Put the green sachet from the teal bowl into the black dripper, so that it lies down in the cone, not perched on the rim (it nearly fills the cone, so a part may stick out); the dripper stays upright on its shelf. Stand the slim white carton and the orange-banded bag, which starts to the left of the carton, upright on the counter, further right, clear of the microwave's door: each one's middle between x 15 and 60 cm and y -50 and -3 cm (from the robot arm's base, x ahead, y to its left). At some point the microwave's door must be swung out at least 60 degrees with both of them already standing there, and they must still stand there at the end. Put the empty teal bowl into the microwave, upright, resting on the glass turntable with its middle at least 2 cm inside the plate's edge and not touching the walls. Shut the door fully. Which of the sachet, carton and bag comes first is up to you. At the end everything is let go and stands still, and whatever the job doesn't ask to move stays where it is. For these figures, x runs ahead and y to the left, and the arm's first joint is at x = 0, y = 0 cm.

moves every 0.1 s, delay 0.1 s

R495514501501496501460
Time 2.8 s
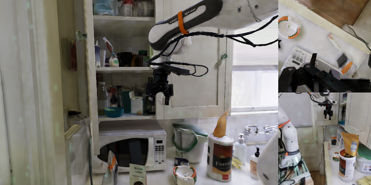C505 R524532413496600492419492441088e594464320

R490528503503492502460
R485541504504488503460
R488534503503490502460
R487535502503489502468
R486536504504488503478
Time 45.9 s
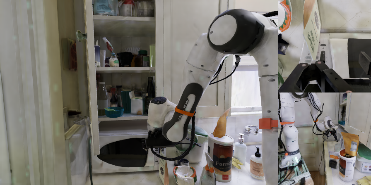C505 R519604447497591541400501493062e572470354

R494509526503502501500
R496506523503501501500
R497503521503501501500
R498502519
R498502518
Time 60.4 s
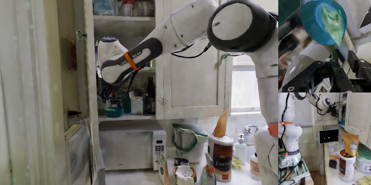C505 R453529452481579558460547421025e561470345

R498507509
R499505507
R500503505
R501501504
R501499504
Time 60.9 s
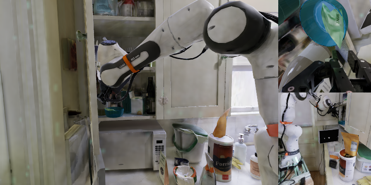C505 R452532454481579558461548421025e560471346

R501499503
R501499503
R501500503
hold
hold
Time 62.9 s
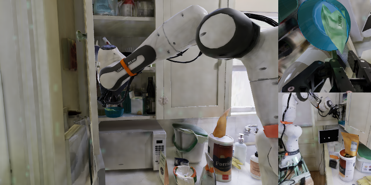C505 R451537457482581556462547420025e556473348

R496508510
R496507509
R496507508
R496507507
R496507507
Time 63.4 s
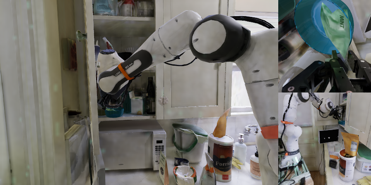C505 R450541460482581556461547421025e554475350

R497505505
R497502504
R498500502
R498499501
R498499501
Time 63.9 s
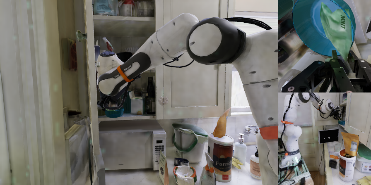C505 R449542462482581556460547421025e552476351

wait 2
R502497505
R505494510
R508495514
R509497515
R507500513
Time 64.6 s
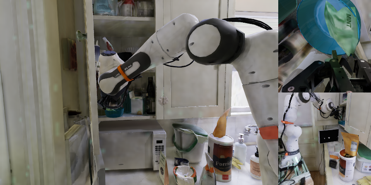C505 R450541464482580557458546422025e552476352

R506503508
R505505505
R506506502
R507507501
R509507500
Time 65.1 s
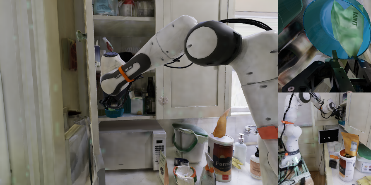C505 R452542467482580557457546422025e552477353

R508506498500498498500
R508505497500498498500
R506503497500498498500
R506503497500498498500
R506503497500498498500
R506503497500498498500
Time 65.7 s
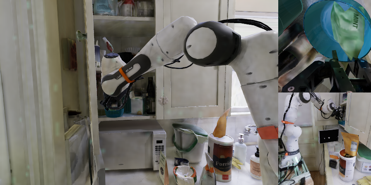C505 R453543468482580557457546422025e552477353

R506503497
R505501497
R504499497
R503497497
R502496497
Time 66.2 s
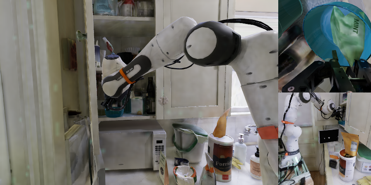C505 R454544468483580557459547422025e552477353

R501496497
R500498498
hold
hold
hold
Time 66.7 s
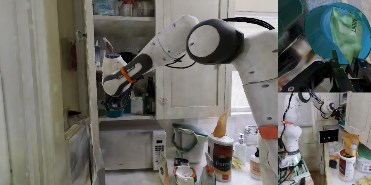C505 R454543467482580557459546421025e553476352

hold
hold
R500500501500500500475
R500500501500500500475
R500500501500500500479
R500500501500500500489
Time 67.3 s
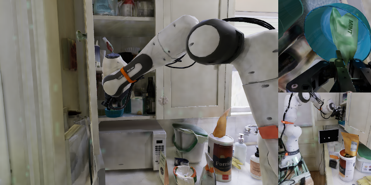C505 R454543467482580557459547421007e553476352

R500491502
R500484502
R501466502
R502450501500500500500
R508447487501504505500
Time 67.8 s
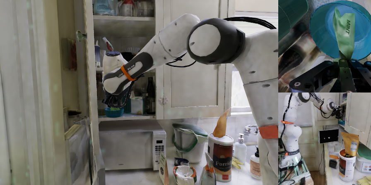C505 R455538468482579558459548422001e555475352

R512452473501507509500
R517466461502510512500
R522478453502511514500
R523487453502511514500
R524487453502510516500
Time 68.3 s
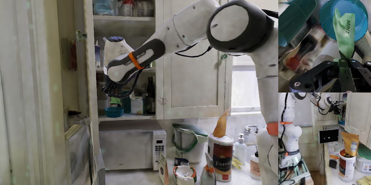C505 R458523460479575563447546429001e565470346

R524485454503511517500
R521485459503509516500
R522476459503510517500
R523468460504511519500
R524453466505513521500
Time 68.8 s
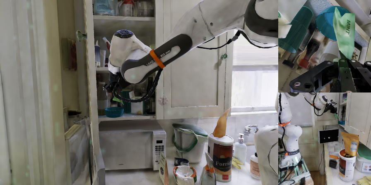C505 R465517447475567570430537439001e581465338

R527443472505514522500
R529435482505514522500
R530430489505515521500
R529428495505515519500
R527427497505514518500
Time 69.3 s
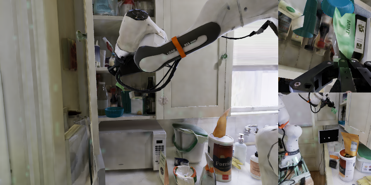C505 R473495439469555577414519452001e595464331

R522425503504513516500
R518423507503511514500
R513423513502509510500
R509424517500507508500
R504425521498504504500
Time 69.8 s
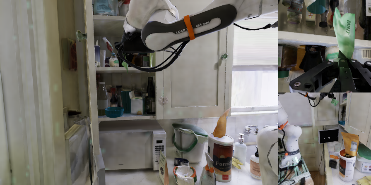C505 R482468440469546583407503464001e601464328

R500425526497502501500
R496425531497501499500
R492425533497500498500
R488446525498499498500
R485467517
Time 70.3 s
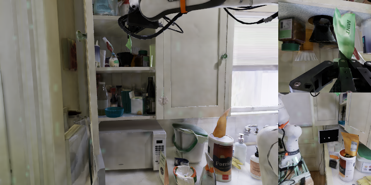C505 R486441447469547583406498466001e595464331

R484485509
R487493505
R490495503
R493495502
R495495501
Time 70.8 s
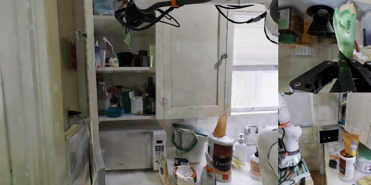C505 R483436450469548582406500465001e588464335

R497495501
R498497501
hold
hold
hold
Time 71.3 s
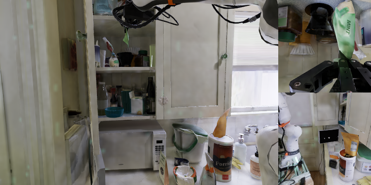C505 R482435450469548582406500465001e586464336

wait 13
R500498514506503501500
R500496529513507503500
R499495530514507503500
R496495539516508504500
R494494545518508505500
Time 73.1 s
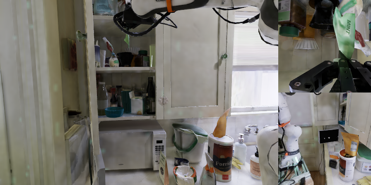C505 R483434457473539588404502470001e584464337

R495493539516507505500
R494495543515506504500
R493495545515506504500
R493493542513505504500
R491492547513505504500
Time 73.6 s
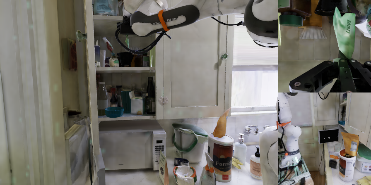C505 R482434469479525595402502478001e580465340

R489491550513505504500
R489490548513505503500
R488494551513505503500
R487496552514504503500
R488496541512503503500
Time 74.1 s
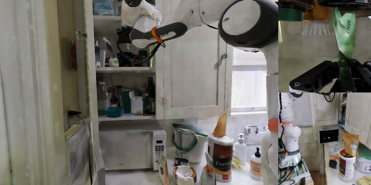C505 R481435486486512598401501486001e571468347

R489506529509501502500
R490512517506500502500
R492511510505499501500
R495512506504499501500
R496515504503498501500
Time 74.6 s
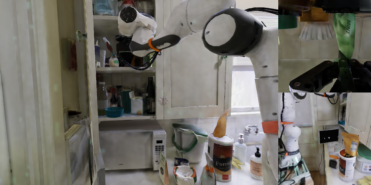C505 R479439492489506599401501488001e566470351

R497516503
R497515502
R497514501
R498512500
R498512499
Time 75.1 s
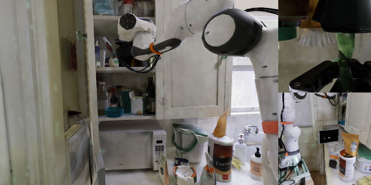C505 R478444494489505599401501489001e566470351

R498511498
R498510498
R499507497
R499504497
R499502497
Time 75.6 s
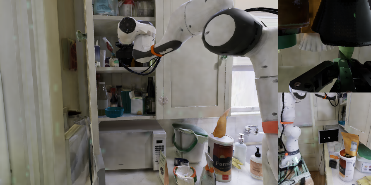C505 R478447494489505599401501489001e566470351

R499502497
R498502497
R498502497
R499502497
R500501498
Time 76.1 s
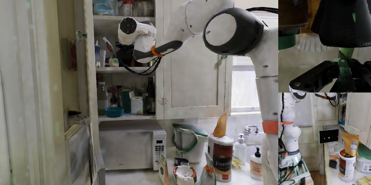C505 R478447494487504599401500487001e567470351

hold
hold
hold
hold
hold
R499500501500501500525
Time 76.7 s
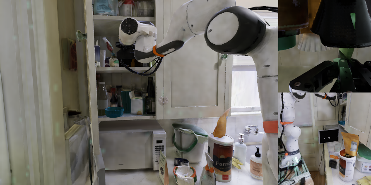C505 R478448493486504599401500486001e567470351

R499500501500501500525
R500500501500501500521
R500499501500501500512
R502496489
R503492477
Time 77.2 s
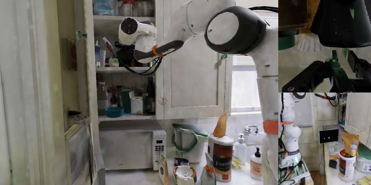C505 R478448493486504599401500486025e568469350

R504492463499500500500
R506494453497500500500
R507498456497499500500
R507502454496499499500
R508506452495498498500
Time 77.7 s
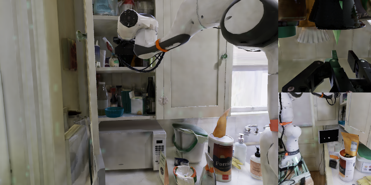C505 R477444481485504599401499485025e574467345

R507508449494498498500
R507507459495499497500
R506511458495498497500
R505516457494497496500
R504518459494497496500
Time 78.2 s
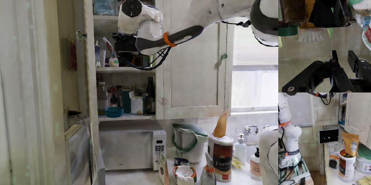C505 R478445467482509598402498482025e583464338

R503528462492496496500
R502537467491496495500
R502538474491496495500
R500542480491496495500
R498544485491495495500
